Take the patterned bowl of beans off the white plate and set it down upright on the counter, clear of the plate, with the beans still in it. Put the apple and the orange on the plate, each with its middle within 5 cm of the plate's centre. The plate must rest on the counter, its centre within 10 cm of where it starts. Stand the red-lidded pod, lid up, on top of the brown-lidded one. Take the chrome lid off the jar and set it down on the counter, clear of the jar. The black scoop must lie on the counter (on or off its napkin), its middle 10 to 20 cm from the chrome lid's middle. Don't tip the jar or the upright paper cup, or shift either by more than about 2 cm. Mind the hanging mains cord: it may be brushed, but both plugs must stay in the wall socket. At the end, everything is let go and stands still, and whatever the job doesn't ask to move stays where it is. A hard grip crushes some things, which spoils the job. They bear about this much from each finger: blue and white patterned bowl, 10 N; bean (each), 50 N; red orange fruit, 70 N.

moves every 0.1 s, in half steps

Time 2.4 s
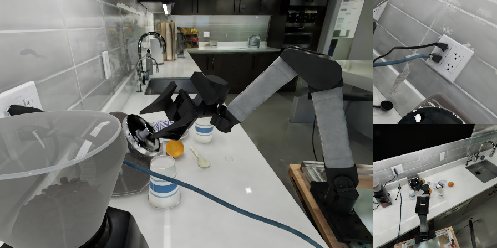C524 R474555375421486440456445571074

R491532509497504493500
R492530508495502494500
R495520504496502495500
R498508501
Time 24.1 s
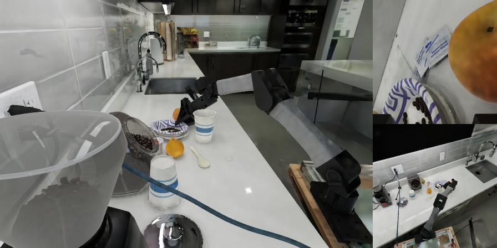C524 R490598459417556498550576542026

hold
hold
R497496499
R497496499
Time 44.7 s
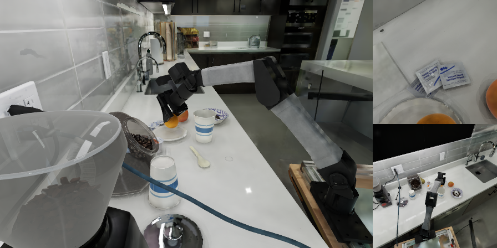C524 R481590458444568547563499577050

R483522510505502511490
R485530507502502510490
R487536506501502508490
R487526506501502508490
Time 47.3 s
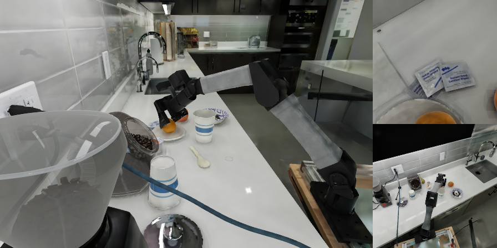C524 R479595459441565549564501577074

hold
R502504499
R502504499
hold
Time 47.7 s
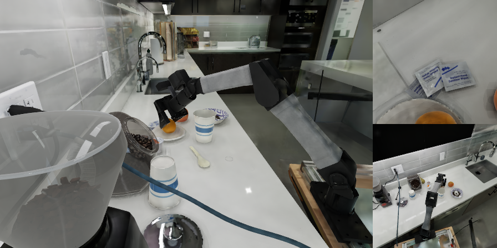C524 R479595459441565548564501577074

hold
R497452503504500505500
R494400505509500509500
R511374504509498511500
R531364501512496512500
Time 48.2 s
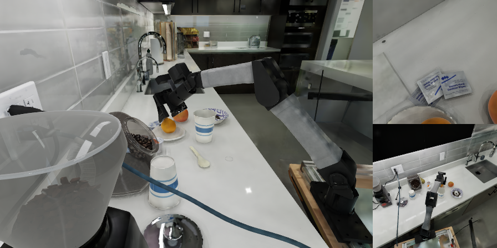C524 R478588460440563549564501577074

R572368505514490516500
R603370515518486520500
R619390541521484523500
R614404565526482528500
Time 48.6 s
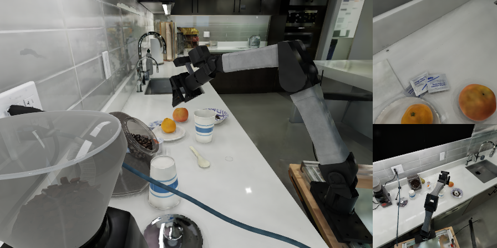C524 R495570463433555550561502579074

R598456577525478526500
R585508574524476524500
R558550555516476517500
R537570538510478513500
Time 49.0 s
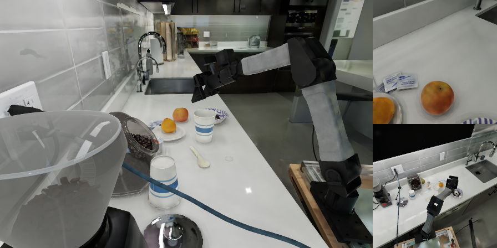C524 R512572476427547550558503581074

R506538524511482510500
R485522507510484509500
R482514495506488504500
R487510495505492502500
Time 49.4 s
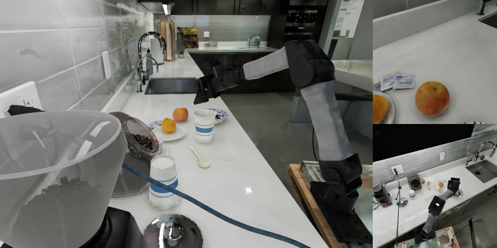C524 R514575479423542547553503585074

R491514495504494500500
R491516495
R493516494
R496514495
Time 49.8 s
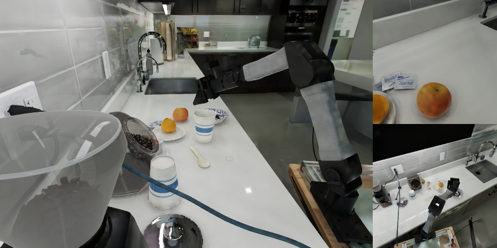C524 R513576479421541547552501586074

R497510497
R500506500
R503504501
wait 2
R481480522501500502500
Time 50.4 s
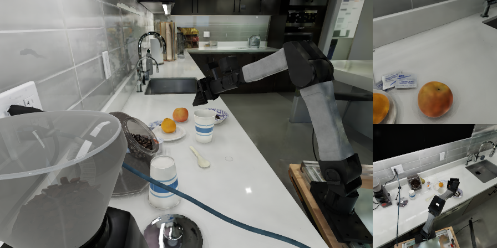C524 R512577479421541546551501586074

R460458544503500503500
R433476561
R418498561
R413534545
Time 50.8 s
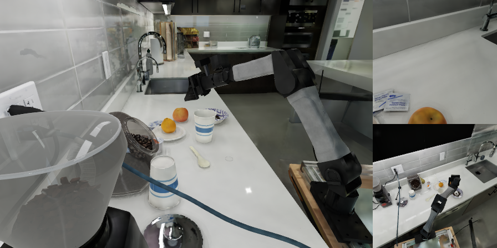C524 R501574489419536547549498587074

R415564536492504497500
R434566523489506496500
R450550520490508498500
R478534514492508497500
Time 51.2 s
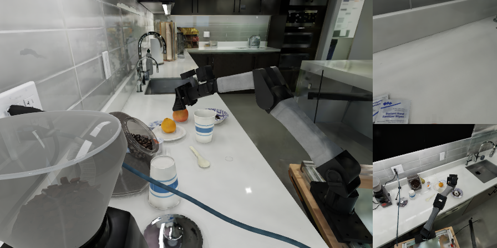C524 R488588492419539544548500588074

R494522511493510499500
R506520508495508498500
R507522506496508500500
R507528506496506500500
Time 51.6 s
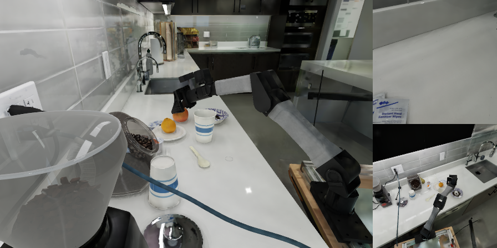C524 R488591492420540545549500587074

R506536504496506500500
R505524506496506500500
R505516506496506502500
R504512505496506500500
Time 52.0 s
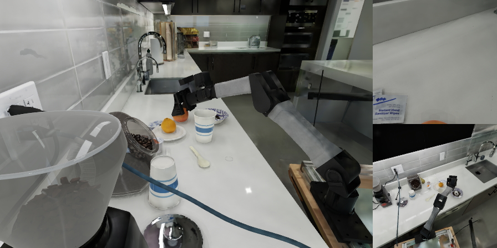C524 R488594492420540545549500587074

R506510504496504500500
R506510504496504500500
R505508502496504500500
R505508502496504500500
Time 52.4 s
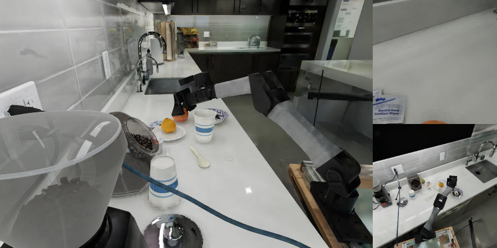C524 R488594492420540545550500587074

R505508502
R505508502
R503506501
R502506499
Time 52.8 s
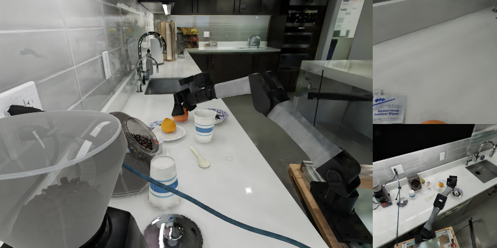C524 R488594493421540546551501586074

R501506497
R502506499
R502504499
R502504499
R499504498
R502504499
R502504499
hold
R499504498
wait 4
R502502499499500498460
R502502499499500498460
R502502499500500500460
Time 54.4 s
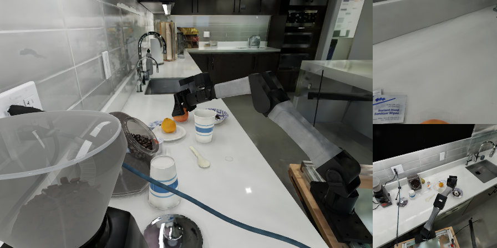C524 R488595492421541545550502586070

R500502500500500500460
R500502500500500500460
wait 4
R502412499510500507490
R503322497519500513490
R505304472516512511490
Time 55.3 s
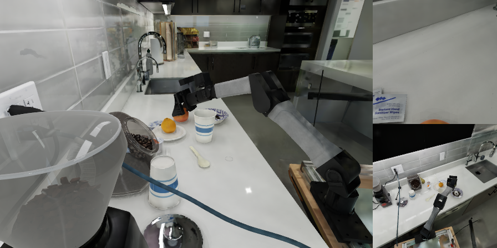C524 R489595492422543545551503586070

R506286449511522510490
R494260424515544515490
R473244400520558520490
R460264386521570523490
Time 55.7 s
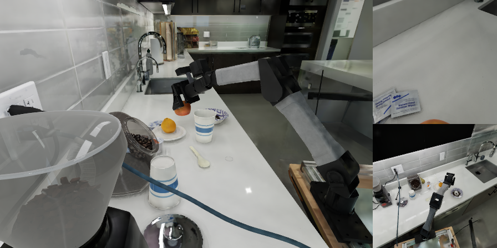C524 R489580479436550558567501574070

R461294384520578524490
R473370394512588523490
R491434410506596519490
R507472427505594517490
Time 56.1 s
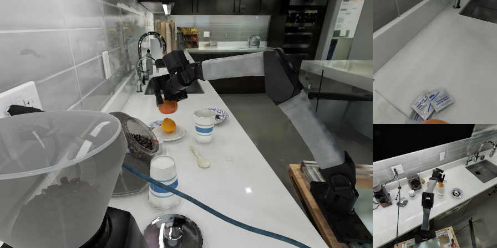C524 R478572456458549576587498549070

R513482440507590516490
R514480467511574519490
R514474483512560521490
R516474497511542519490
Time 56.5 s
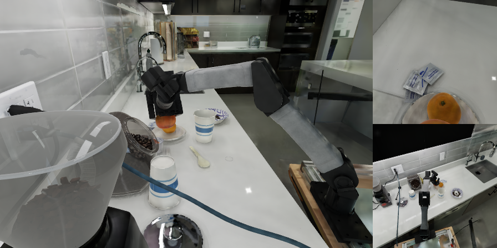C524 R480582446486551585598493520070

R513476505513530518490
R502472510513520520490
R494474511514512522490
R491482515514508522490
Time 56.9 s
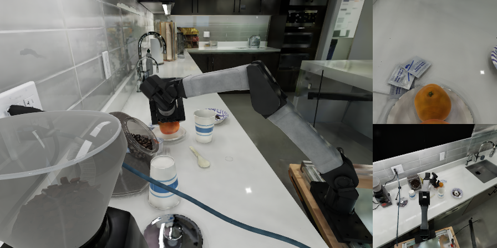C524 R484588446495551586599491512070

R485486515514506522490
R479478516512506523490
R475472518513504525490
R478486514512504521490
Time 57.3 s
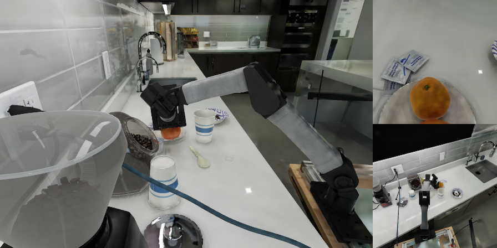C524 R484592446496550587599491510070

R481500511510502517490
R481498506507500515490
R482496504504500514490
R483496501501498513490
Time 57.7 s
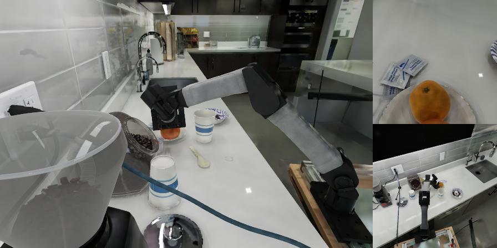C524 R484593447497547588599492508070

R483496501501498513490
R483496501501498513490
R483496501501498513490
R485496500499498512490
R487496499498498510490
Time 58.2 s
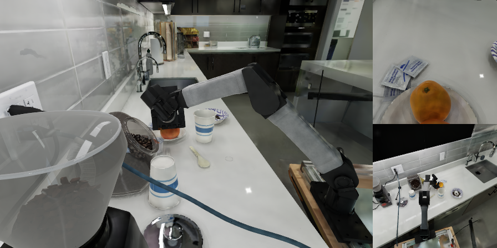C524 R484593448496546589600493508070

R487496499498496510490
R487496499500496509490
R488496499499498507490
R492494497498498505490
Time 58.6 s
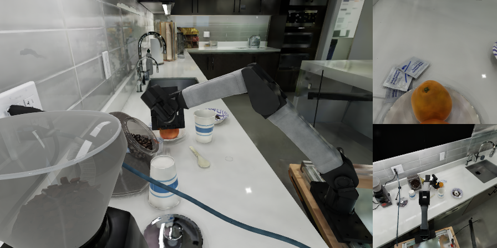C524 R483593448495545589600496507070

R495494498497498503514
R495494498499498503505
R497494497498498501505
R497492499
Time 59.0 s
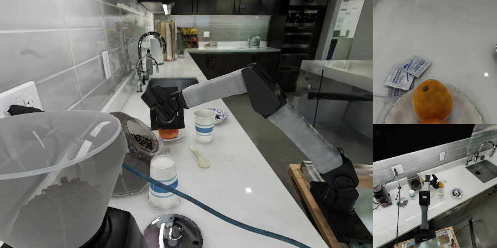C524 R482593448494546588600497508074

R500492500
R500490500
R502490499
R502490499
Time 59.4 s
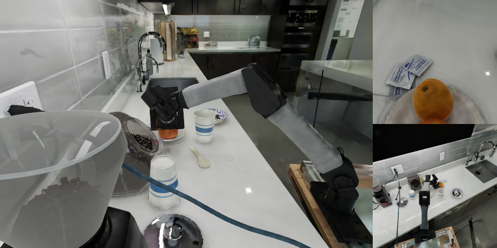C524 R482594448493547588600498509074

R500490500
R501490502
R501490502
R501492502
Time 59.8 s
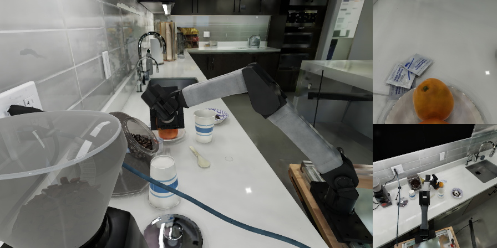C524 R482593447493548588600498509074

R501492502
R501492502
R501492502
R501494502
R501494502
R501494502
R499494503
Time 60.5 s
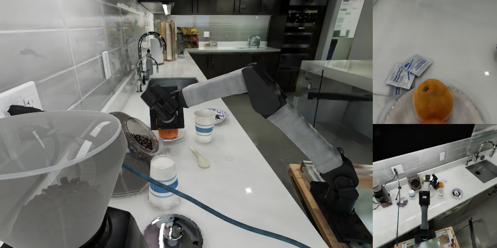C524 R482593447494547588600497509074

R499496503
R499496503
hold
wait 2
R497442503503500507500
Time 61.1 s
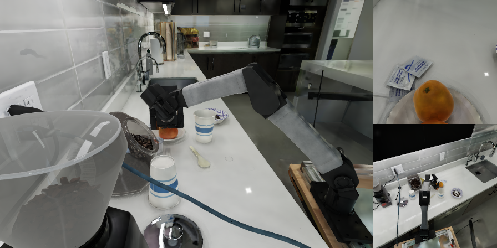C524 R482592447494547588600497508074

R494380505507500515500
R505372478504490509500
R521384449499478503500
R541410401495458494500
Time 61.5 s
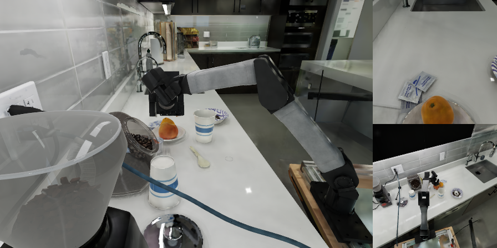C524 R482577445488544589599501513074

R542434368491438491500
R526460377491428491500
R509468402491424495500
R498478431493422499500
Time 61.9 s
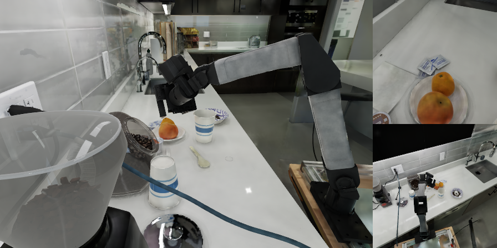C524 R488570426463549579590497544074

R501490443492418497500
R505498447491414495500
R507496447490410493500
R506506445490414493500
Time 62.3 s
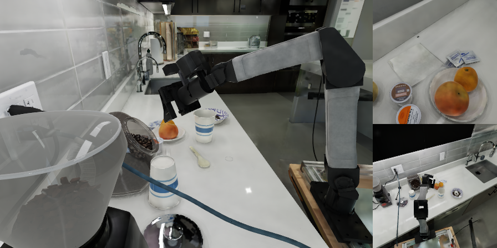C524 R489570419439555557567497574074

R504520441489416490500
R506524445490432491500
R509526452490446491500
R516524462492464492500
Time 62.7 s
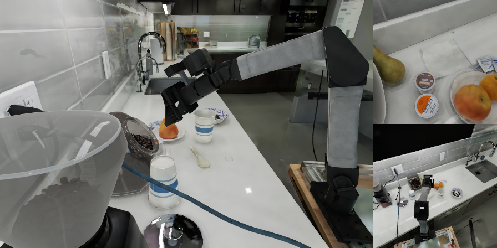C524 R488571414426557535542499591074

R518520472492478492500
R522518481493488494500
R522514486493492494500
R524514489493496494500
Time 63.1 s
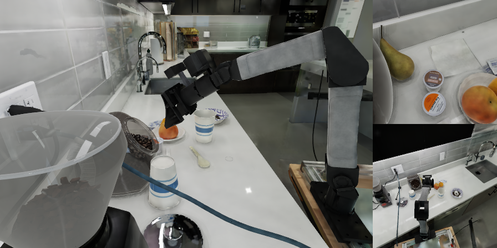C524 R487571413424558530536499593074

R523512492493498494500
R521510493496498495500
R513502494
R506498495
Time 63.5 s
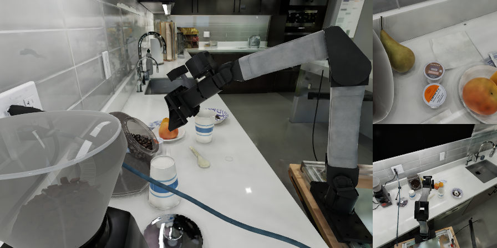C524 R490573412426561527535500594074

R501496497
hold
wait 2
R476516511501500502500
R456530520502500504500
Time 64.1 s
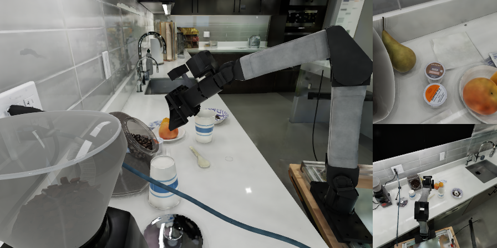C524 R490573411425561527534501594074

R430562529502500505491
R409588536502500505491
R413584535
R422560532503502507500
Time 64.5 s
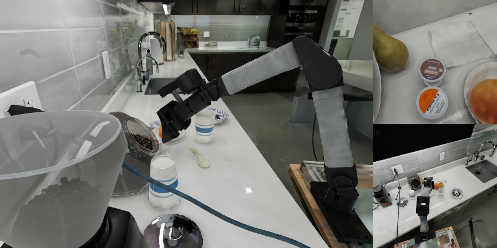C524 R483589415428564526535501594066

R433522526506502513500
R434498525508502514500
R439498521507502515500
R444510516505502511500
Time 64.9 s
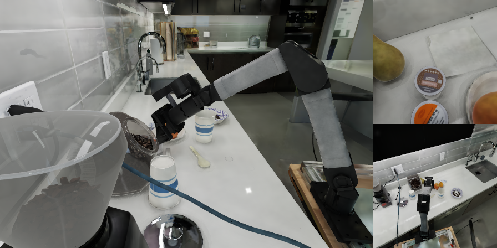C524 R477590418425560527534501594065

R457536511502502504500
R466556507499502498500
R471546504
R474528505
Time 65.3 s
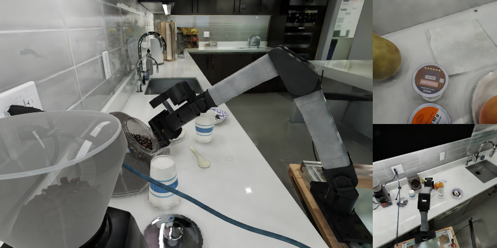C524 R475597418426563526534501594065

R474508505
R474498505502502505500
R475498507502502505500
R475500507502502505500
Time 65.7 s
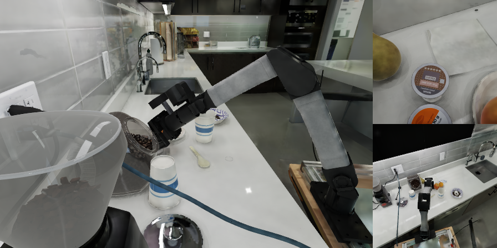C524 R474597418426562526534501594065

R478502505
R487508501
R496508500
R500504500
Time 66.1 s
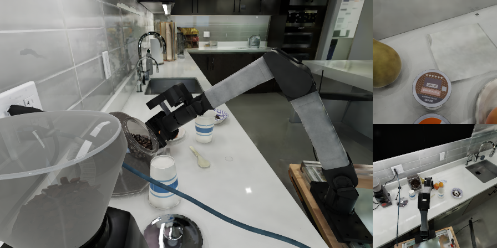C524 R472598419425561527534501594065

hold
hold
hold
R501498502500500500460
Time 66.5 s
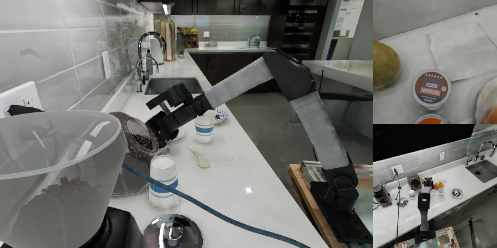C524 R472598419425561527535501594065

R501498502500500500460
R501498502500500500460
R501500502500500500460
R501500502500500500460
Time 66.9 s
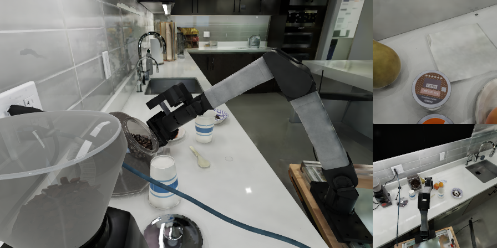C524 R472597419425561527535501594045

R501500502500500500460
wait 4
R505452498502500504490
R509402496503500507490
R513372494503498507490
R514344492503498507490
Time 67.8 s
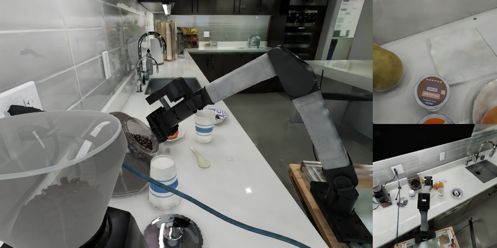C524 R472590419425560527535501594045

R481372502502494504490
R452420510498488496490
R440474513495484489490
R442532508491482480490
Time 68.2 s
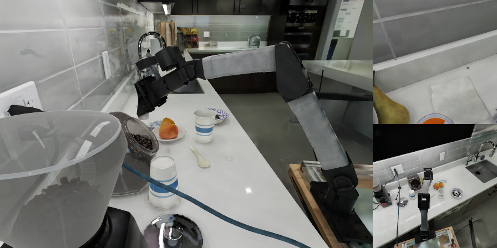C524 R459567424418550528532499595045

R476584495488484473490
R501596487488488473490
R517584484490490478490
R514562487496492486490
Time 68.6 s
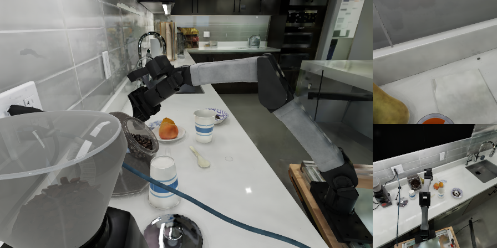C524 R456577424422558522528501596045

R510552489499494492490
R509554491499496494490
R508546492500496496490
R505536496
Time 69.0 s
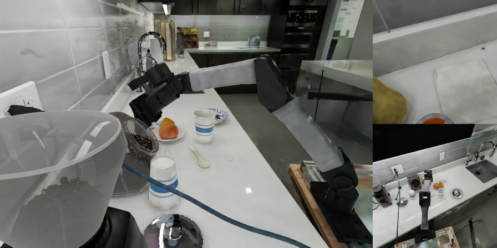C524 R458584423423561521527501596045

R502522499
R504514498
R503508497
R505510496
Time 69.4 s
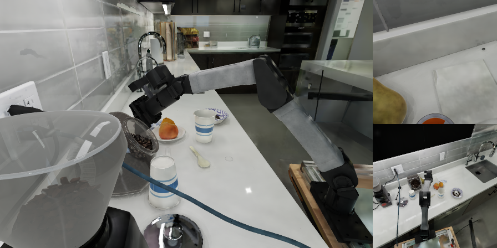C524 R457585423423560521527501596045

R506512495
R506512495
R506508493
R505502496
